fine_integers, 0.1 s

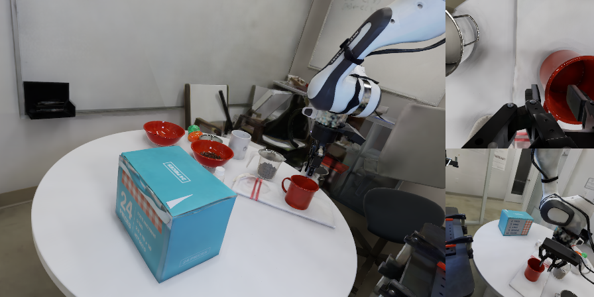R 510 -298 109, -4 4 -100, -51 86 5, 35. Camera 247 500 464, 57 -72 -41, -69 -68 23
50966,-29798,10897,8181,-30048,-754,3540

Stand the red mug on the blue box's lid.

51349,-29677,8708,8195,-30181,-841,3563
